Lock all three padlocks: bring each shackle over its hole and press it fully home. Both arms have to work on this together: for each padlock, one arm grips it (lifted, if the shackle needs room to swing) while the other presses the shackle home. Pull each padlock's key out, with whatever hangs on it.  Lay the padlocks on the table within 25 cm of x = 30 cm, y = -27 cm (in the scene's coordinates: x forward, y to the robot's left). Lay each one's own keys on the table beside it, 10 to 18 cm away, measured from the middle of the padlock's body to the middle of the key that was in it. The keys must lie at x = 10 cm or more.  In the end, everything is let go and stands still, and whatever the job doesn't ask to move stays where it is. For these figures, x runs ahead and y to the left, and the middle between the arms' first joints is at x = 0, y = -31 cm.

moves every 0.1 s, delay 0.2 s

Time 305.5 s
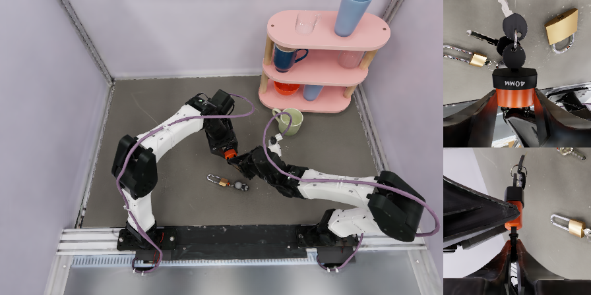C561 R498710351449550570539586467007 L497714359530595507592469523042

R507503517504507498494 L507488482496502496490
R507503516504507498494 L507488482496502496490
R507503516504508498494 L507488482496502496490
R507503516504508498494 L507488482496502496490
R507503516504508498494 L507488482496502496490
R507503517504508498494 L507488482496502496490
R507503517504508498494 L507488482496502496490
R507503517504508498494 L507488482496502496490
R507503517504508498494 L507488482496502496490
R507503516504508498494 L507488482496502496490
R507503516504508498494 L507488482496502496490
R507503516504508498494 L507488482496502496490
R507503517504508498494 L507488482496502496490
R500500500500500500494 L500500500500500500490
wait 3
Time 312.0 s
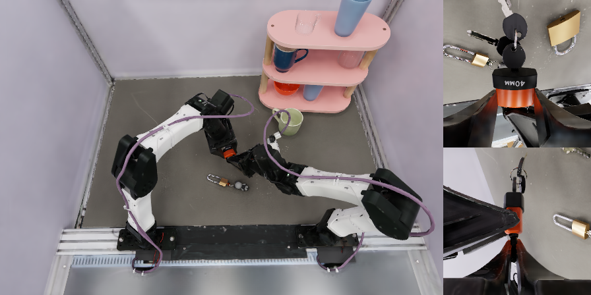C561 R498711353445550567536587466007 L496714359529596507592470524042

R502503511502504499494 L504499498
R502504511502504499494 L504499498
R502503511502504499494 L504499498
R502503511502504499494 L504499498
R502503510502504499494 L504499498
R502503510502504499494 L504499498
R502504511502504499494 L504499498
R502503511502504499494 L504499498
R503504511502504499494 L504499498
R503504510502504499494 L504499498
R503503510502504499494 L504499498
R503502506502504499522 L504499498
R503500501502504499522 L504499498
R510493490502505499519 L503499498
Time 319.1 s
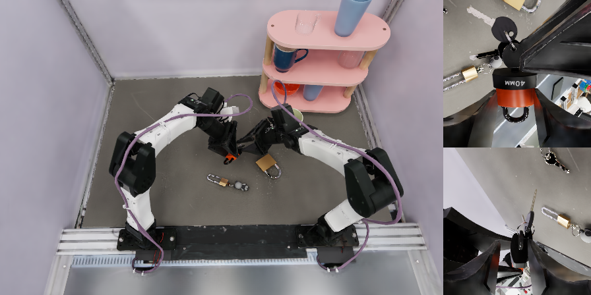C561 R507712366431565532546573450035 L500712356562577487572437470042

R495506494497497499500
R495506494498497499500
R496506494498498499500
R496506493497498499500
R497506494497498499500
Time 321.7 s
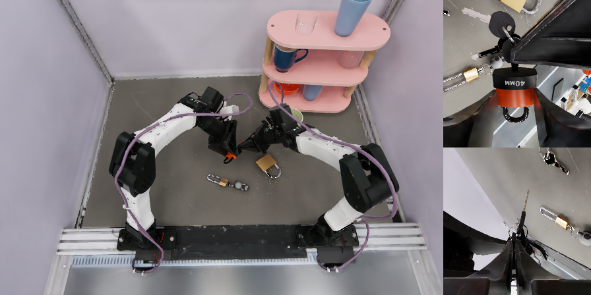C561 R507714367429564529546574451004 L500711357563577488572437470042

R508506511 L500502498
R509506511 L500502498
R509506511 L500501498
R509505511 L500502498
R508502512 L500502499
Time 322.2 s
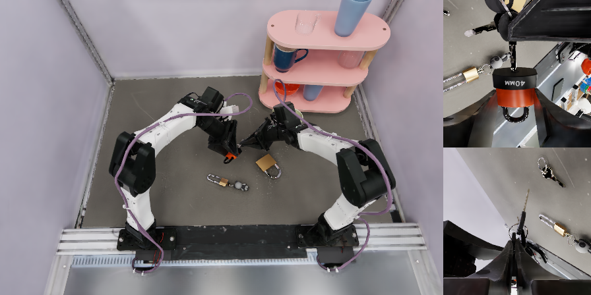C561 R509716371428563530545575452004 L500711357563577488572437470042

R506500509 L500502499
R505500506
R504500503
R503500503
R503500503
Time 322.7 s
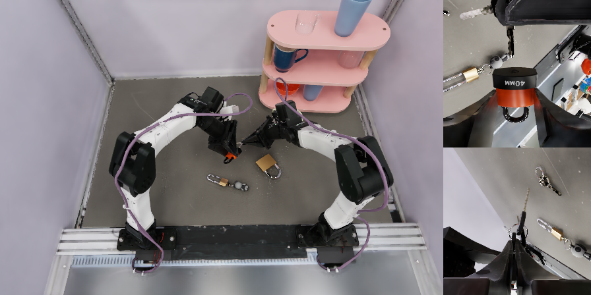C561 R511717373428563530546575452004 L500711357563577488572437470042

R504500503
R503500503
R502501502
hold
hold
hold
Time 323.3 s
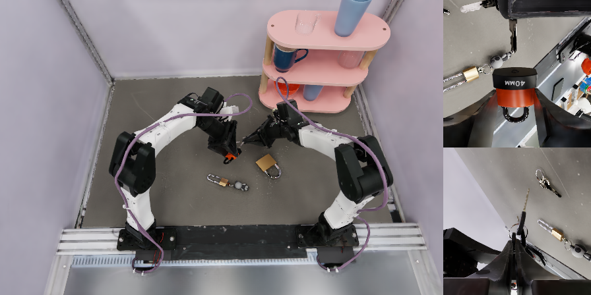C561 R511717374428563530545575452004 L499711357562577487572437470042

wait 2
R495496506500500496496 L485503501505500503490
R489493512500499493496 L470507503510500506490
R486492516501499491496 L462508504513500508490
R480501516501499488496 L454502510519501509490
R476512514500499486496 L453498515523502509490
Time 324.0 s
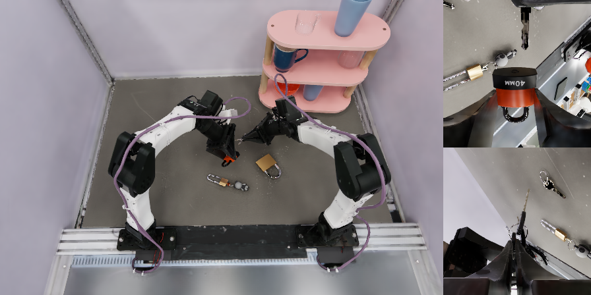C561 R510714377429564530546574452004 L496715355560579487574439470042

R476518513499500485496 L455500514523503509490
R475520515499500485496 L453504513523503510490
R476519516500500484496 L452508513523503511490
R477516517501501485496 L454508514522502511490
R476518516502500485496 L453507516523502512490
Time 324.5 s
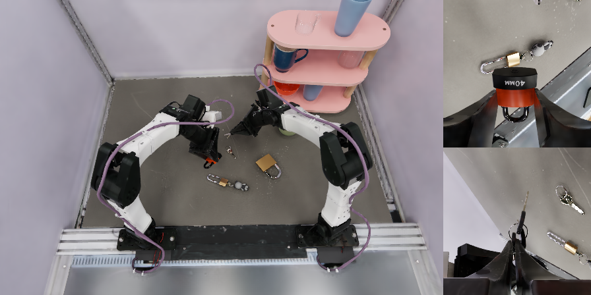C561 R499716384435571528556569454004 L480718356552585501579453460042

R476521513501500484496 L453507518524502512490
R478521513501500485496 L455508517523503512490
R477524511501500484496 L454510517523503513490
R478527508501500484496 L454512519524503513490
R479526507501501485496 L457511519523502513490
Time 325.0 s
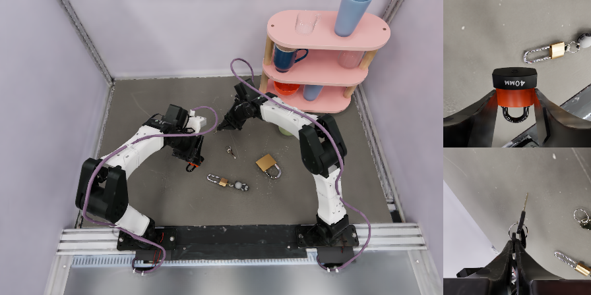C561 R487720391444578527566562457004 L464723357542589517582470451042

R481531502501500484496 L459516520524502513490
R485533497501500484496 L465518521524502513490
R488532495502500484496 L469520522523502513490
R494524495502501487496 L477510522519501511490
R498521494501501490496 L485506524514501509490
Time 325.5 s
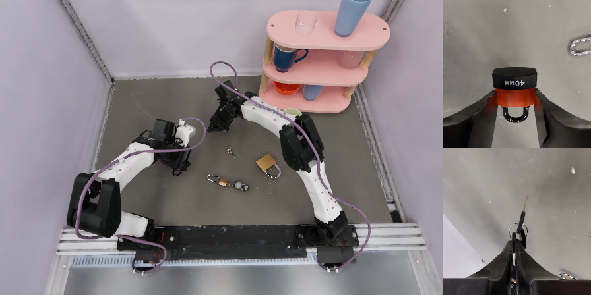C561 R477729394454585526574553459004 L451733356533589532583489445042

R501519495501501492496 L490503524509500507490
R502519496500501493496 L491507520504500506490
R501519495500500493496 L491510514501499506490
R500518493500500493496 L491509513500499506490
R500516493500500493496 L493503515502499505490
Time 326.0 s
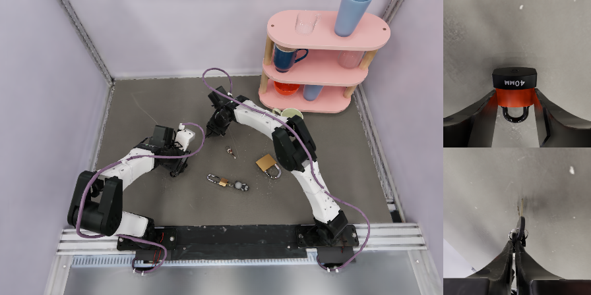C561 R475736392459588524578547459004 L448739358529589536582496443042

R499514493500500494496 L493502516503499505490
R500514494501500494496 L493501517503499505490
R501516494500500494496 L494499518504499505490
R502518494500500493496 L494499518504499505490
R503517495500500494496 L494498518504499505490
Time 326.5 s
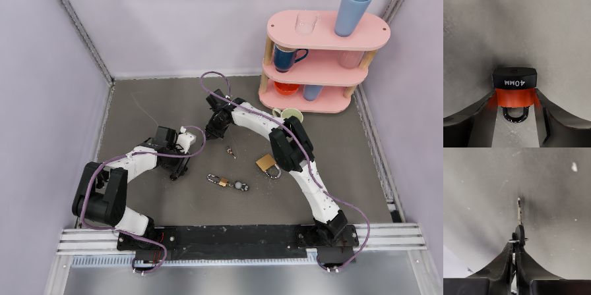C561 R474738390460589522579546460004 L447743357528591531582495443042

R503514496501501494496 L493498516504499505490
R504513496501501494496 L493498515504499505490
R504513496501501494496 L493498514504499505490
R504513496501501494496 L493498514504499505490
R504513496501501494496 L493498514504499505490
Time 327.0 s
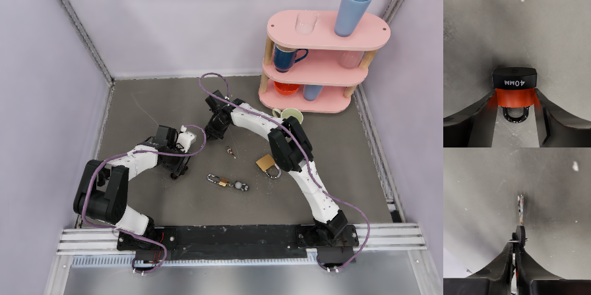C561 R473740390461589522580545460004 L447743358527591531582495443042

R504512497500501494496 L493498512504499504490
R504511497500501495496 L494498509503499503490
R505511497499500496496 L496498505
R505510497498500497496 L498498503
R505510497498500498496 L500498502
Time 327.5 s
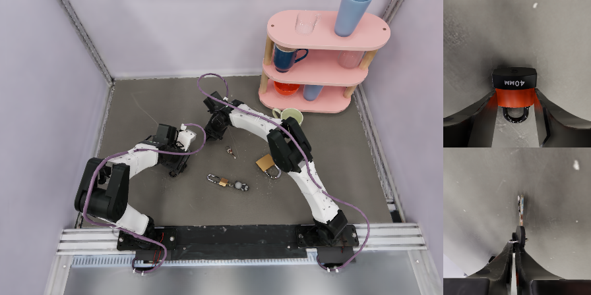C561 R473740389463590524581544460004 L446743361524591534583499444042

R505509497498500498496 L501498501
R505509497498500498496 L502498501
R504509497498500498496 L502498501
R504509497498500498496 L502498501
R504509497 L502498500
R505508497
R504508498498500498496
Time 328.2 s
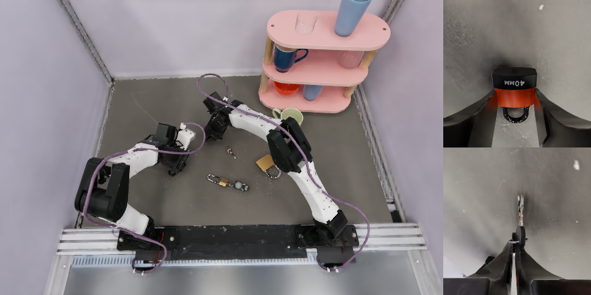C561 R473740389464590524581543461004 L445743362523591535583501444042

R504508497498500498496
R505508498498501498496
R504507498498501498496
R504507498498501498496
R504508497498501498496
R505508497498501498496
R504507498498501498496
R505504498498501499520 L501500499499500500522
R505500497498501499520 L500500499500500500522
R504487498500500501518 L500484500506500498521
R499463503505500505500 L500471498512500497500
R503448500507503507500 L504463495511509498500
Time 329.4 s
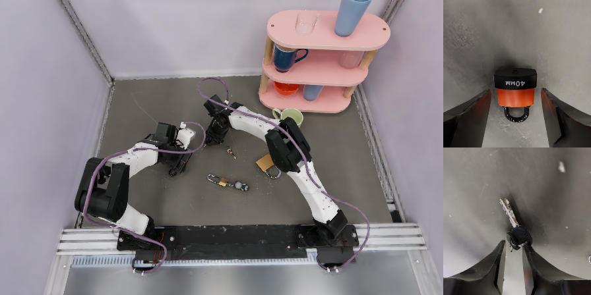C561 R474744388466591522582540459021 L446742363523590536583501444062

R506434498509505509500 L506466489506517500500
R511423496512507511500 L512481480498524504500
R502424505514506513500 L510494482495520504500
R493428512514505514500 L507501485496514504500
R491425515516506517500 L511498483497516504500
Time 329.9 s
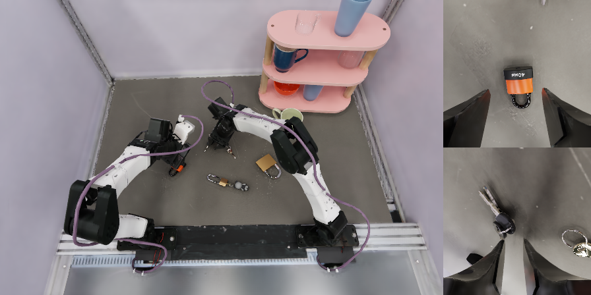C561 R481742382470593521583536457023 L448727364531584545576506436063

R492435512514505516500 L510497487498514503500
R503430503515506517500 L520492485499520503500
R496428510516505517500 L514495489499515502500
R502423507518507519500 L520494485499519503500
R495428514517506518500 L513498487499514503500
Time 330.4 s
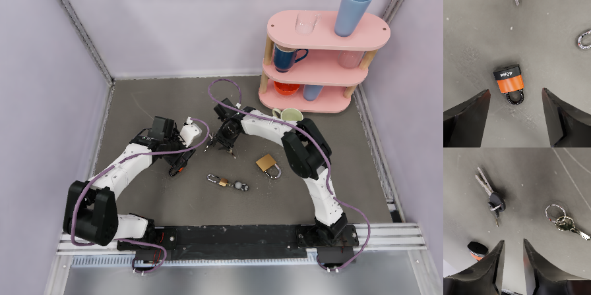C561 R486736378469591526580540455023 L453724361536585538564507424063

R495437514515505516500 L510499489499512502500
R499435511516506517500 L514500487499515503500
R508435503517508518500 L522498484500520503500
R509436501515507517500 L522497485500519503500
R510427504518508519500 L525499483499522503500
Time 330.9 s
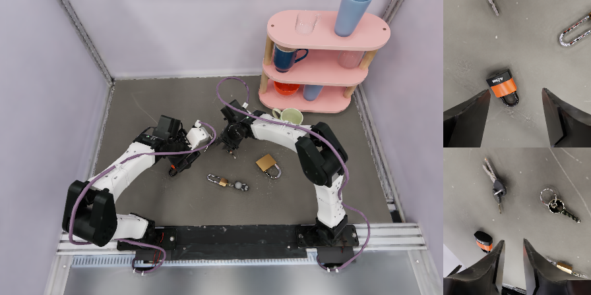C561 R490730375466588533576547455023 L458722358540586533552508415063

R510425506520509521500 L524502482499523504500
R510437505517508518500 L520504484498520504500
R513437502517508518484 L523508482498522504480
R513436503519508520484 L524510481498523505480
R511443502517507518489 L520510484498520505485
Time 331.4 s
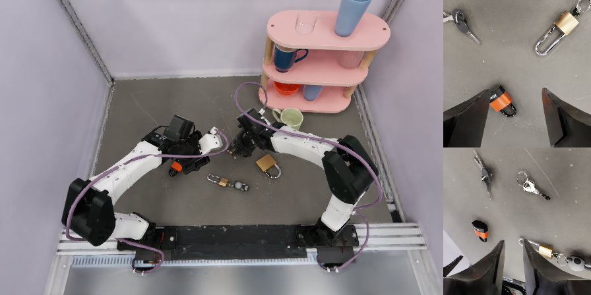C561 R500723368463583542570555454021 L468718354546585525530512405060

R514440500518508518500 L523511482498522505500
R514437501519508519500 L524512482499523505500
R511444502517507518500 L520512483498520504500
R516443499517508518500 L522516481498522504500
R517443498518508518500 L521519482499523504500
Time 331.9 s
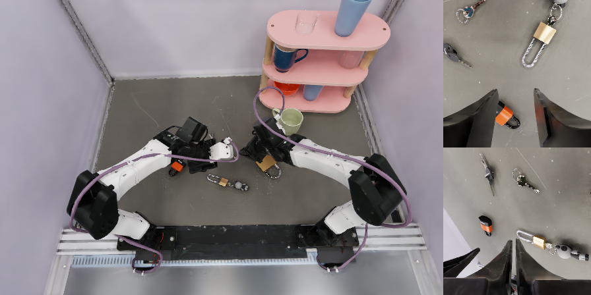C561 R509718362461576551563563454005 L477719350548586514506513401043

R514450499516507517500 L517518484499520504500
R515448498517507517500 L514523484499521504500
R513449500517507517500 L509524488499520503500
R515453497516506516500 L507526489500520503500
R509453502514505514500 L506523490499516503500
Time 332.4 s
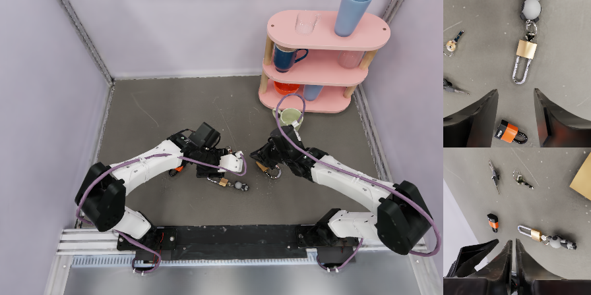C561 R517713357459569559555571455005 L484723346548588504485513402043

R506454504514505514500 L507520491499512502500
R505459502512504513500 L507518492498509501500
R507463500511504512500 L507517493497508501500
R506461501512504512500 L507516493497507501500
R505462502511503511500 L507515493497507501500
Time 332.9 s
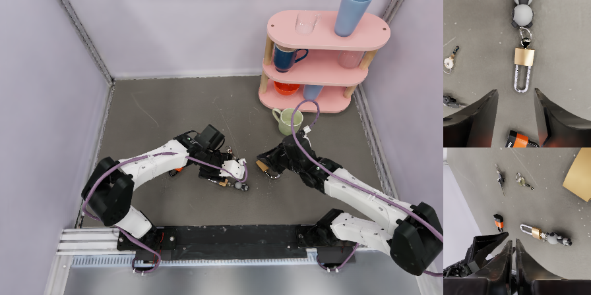C561 R523710353459563566549576457005 L486727345547588499471514405043

R505466501510503511500 L508513494498506501500
R505466501509503510500 L508511495498506500500
R505467500509502510500 L508510495498506500500
R503466501509502510500 L507510495498505500500
R501469502509502510500 L506509495498505501500
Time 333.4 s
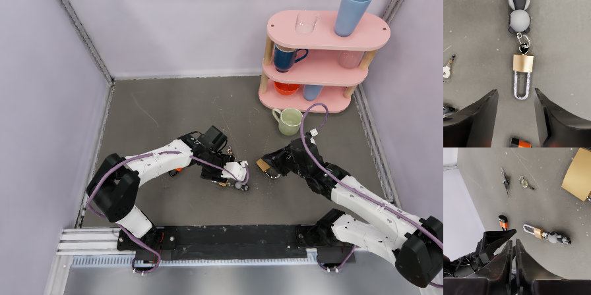C561 R527707352459559570545580459005 L488729345547588496467513407043

R498470503508501509500 L504509494498504501500
R497470504508501509500 L503508494498504501500
R496468504508501509500 L502509493498504501500
R496468504508501509500 L502509493498504501500
R496470505508500508500 L501508494498503501500
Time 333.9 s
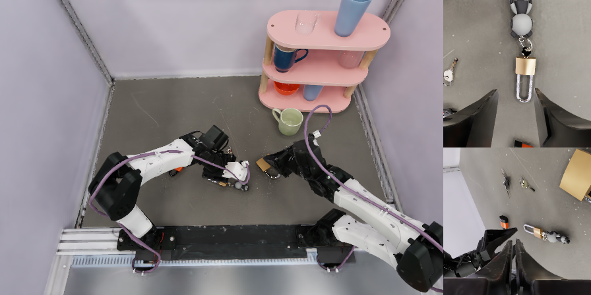C561 R528707351459558571543580459005 L489730345547588495466513407043

R497475505507500507500 L500506496
R496480505505500505500 L499504497
R496484504504499504500 L499503498
R496488503503499503500 L498503498
R497492501 L498502498
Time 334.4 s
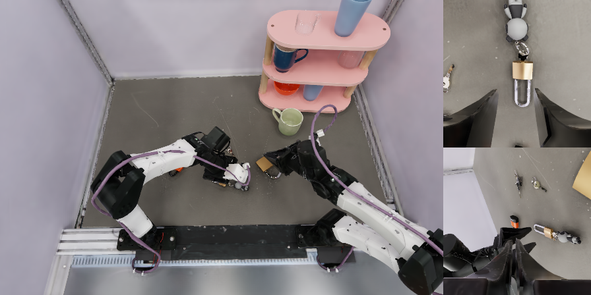C561 R528702351457552574538585463005 L490731344547588493463512408043

R498497500 L498503498
L498502498
L498502498
L498502498
L498502498
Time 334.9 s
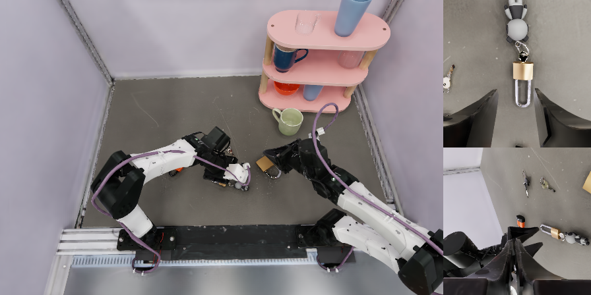C561 R527699352455548575536587466005 L490731344547588493463512408043

L498502498
L498501499
hold
hold
hold
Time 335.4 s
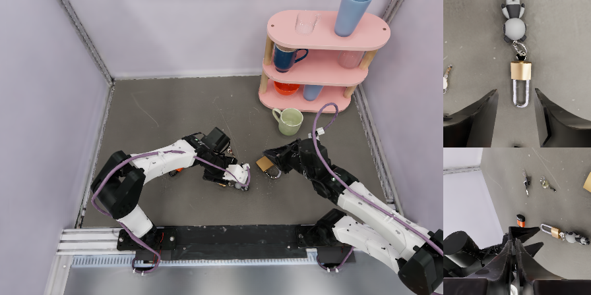C561 R527699352455548575536587466005 L490732344546588492462511408043

L504503498499499501500
L508506497498499502500
L507514497496499504500
L506517500496498504500
L504511505498498503500
L505507507499498501500
L506504508500498501500
L507504509500498501500
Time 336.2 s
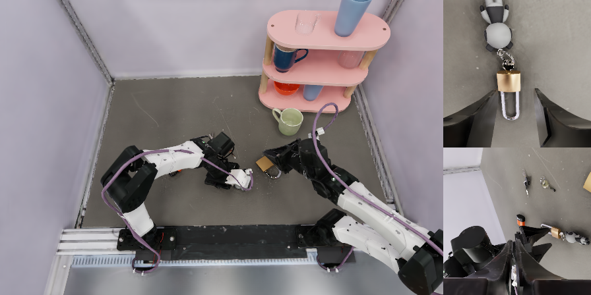C561 R527699352455548575536587466005 L490739340540590485461503408043

L507503509500498501500
L508499510
L507499509501498500500
L505501508500498501500
L505502507
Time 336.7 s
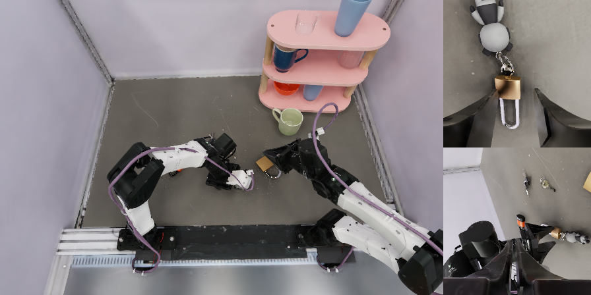C561 R527699352455548575536587466005 L490742341538591483461500408043

L504502506
L505498507501499500500
L505496507
L505496507
L505496507
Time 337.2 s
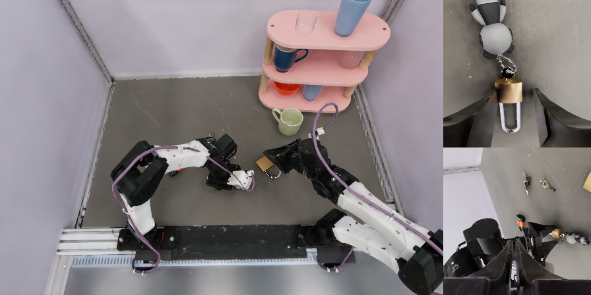C561 R527699352455548575536587466005 L490744341537591482461498408043

L505496507
L505496507
L505496507
L503496505
L501497503
L499499502
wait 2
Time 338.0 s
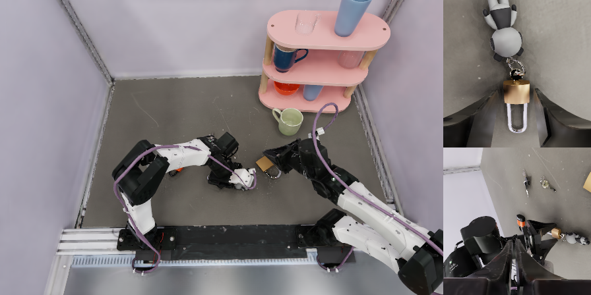C561 R527699352455548575536587466005 L492744342538591483461499408043

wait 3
L499499501500500500460
L499499500500500500460
L500499500500500500470
L500499500500500500472
L500499500500500500472
L500499500500500500471
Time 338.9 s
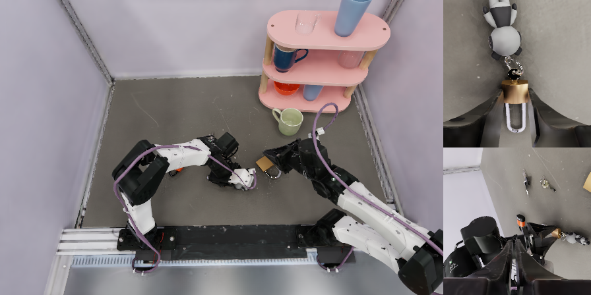C561 R527699352455548575536587466005 L492744342537591483461499408029

L501488500503500497490
L501477501505500494490
L501473501503492495490
L501472501499484496490
L500478499495478499490
L499482499492474501490
L501480501492472500490
L503477504493471499490
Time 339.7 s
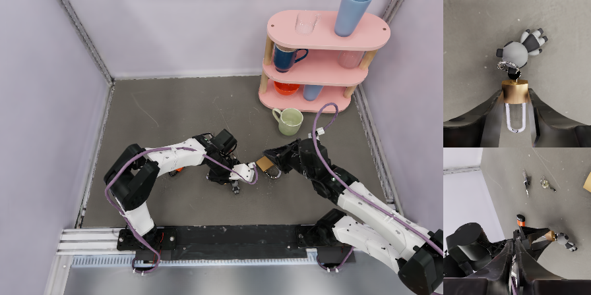C561 R527699352455548575536587466005 L492737342541590487473499404029

L504476505493471499490
L503475507493470499490
L503475508493470499490
L502476508493470499490
L502476508493470499490
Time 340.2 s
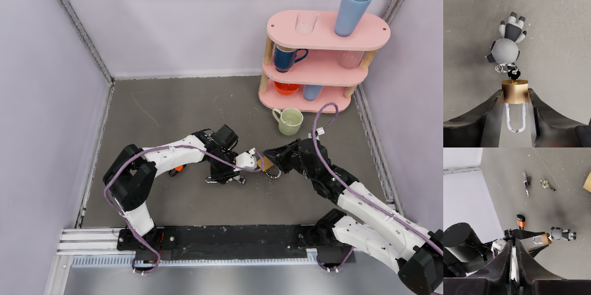C561 R527699352455548575536587466005 L493733342541591491505488401029

L503476508494470499490
L504476509494470499490
L504476510494470499490
L504477511493469499490
L503478511493469500490
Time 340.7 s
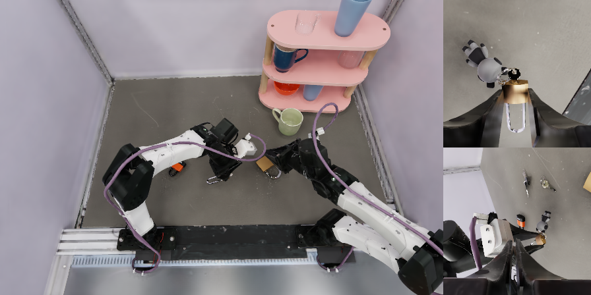C561 R527699352455548575536587466005 L493728344541591496538479410029

L503480511493469500490
L503482511492470501490
L503485511492470501490
L503487512492470501490
L503491512491470502490
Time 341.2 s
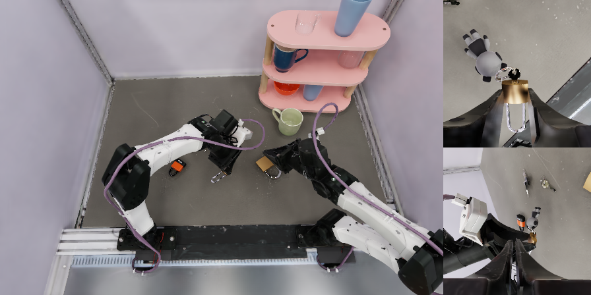C561 R527699352455548575536587466005 L495721347540592502566473430029

L503492512490470502490
R491500488500498500518 L504493512491472502490
R481499476500497500518 L503494511493474501490
R473500466500496499514 L503494510494477501490
R470502464500497500500 L502495510494478501490
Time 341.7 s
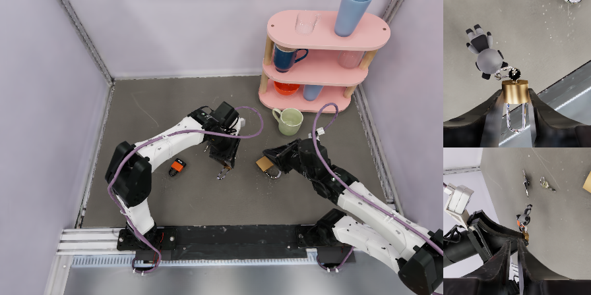C561 R526699351455549575537587466016 L497717350536593505586469459029

R474505470501501499500 L503494512494479501490
R476506475501503500500 L503495512494479501490
R486507487500505499500 L501497510496484501490
R486511498500505499500 L501498509497486501490
R485511506501505500500 L501498509497487501490
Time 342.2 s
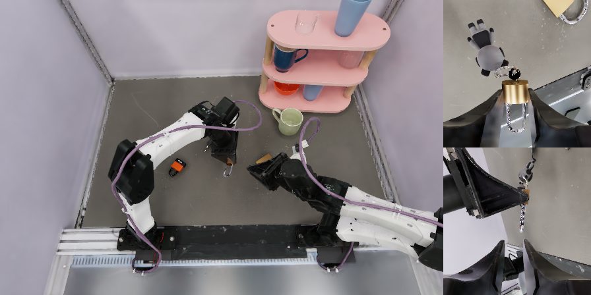C561 R513698335446547570540587472023 L498714353533594507593468483029

R481511506502503501500 L502497510497487501490
R479509502502500503500 L502498510498488500490
R482504502503500504500 L501498508498489500490
R485504501502500504500 L500499507498491500490
R490503500502500503500 L500499507499493500490
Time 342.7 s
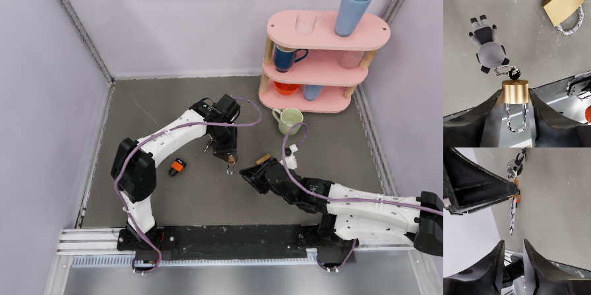C561 R508703336450550571544585471023 L499713354531595507595469496029

R493504501 L501499509499492500490
R494503503501501501500 L501498510499490500490
R494503505501502500500 L502497511498488501490
R494503507 L502497511498487501490
R494499508 L501498510498488501490
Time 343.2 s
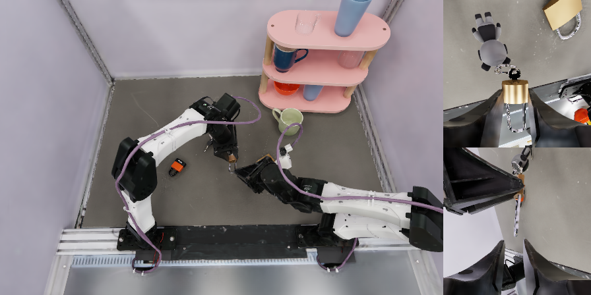C561 R504704337448548571542586472023 L499713355530595507595469506029

R495495507503502502500 L500500508498491500490
R496493505503501502500 L499501506499494500490
R498494504502501502500 L499500506500496500490
R499496504 L500500506
R499496504 L500500506
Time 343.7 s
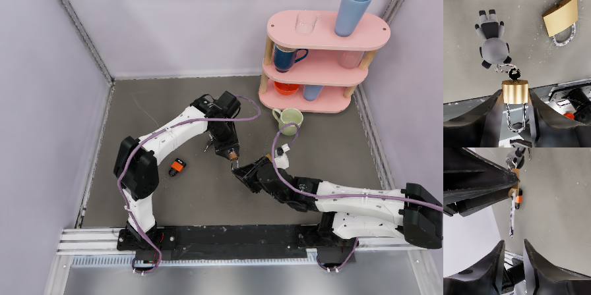C561 R502705338449549571543586472023 L499712356529596507594471516029

R498496503 L500500506
R498497502 L500501504
R499498502 L500500503
L501500502
hold
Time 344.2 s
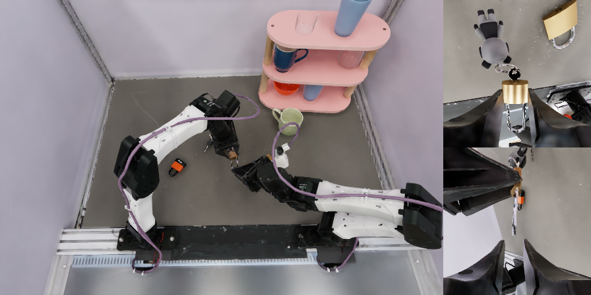C561 R502705338449548571542586472023 L499712357528596508594471518029

hold
hold
hold
R497505505499501497500
R493509511498503495500
R493510516498504494500
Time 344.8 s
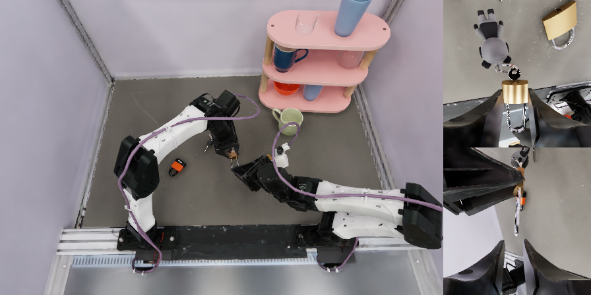C561 R502704339449547572542587473023 L499712357528596508594471518029

R496509516498504495500
R500505514499504497500
R501503512499504498500
R500502508499501499500
R500502505
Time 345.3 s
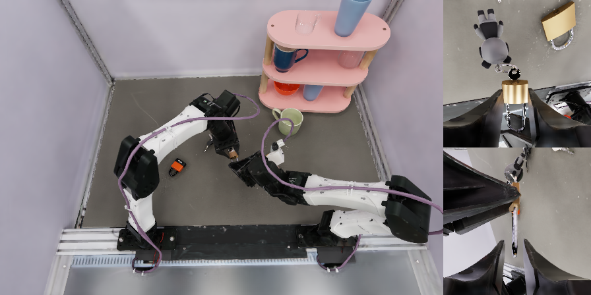C561 R500708344456552573545583469023 L499712358529595508594470518029

R500501502500499500492
R498500499500498500492
R498501497499497500494
R498502497
R498502497
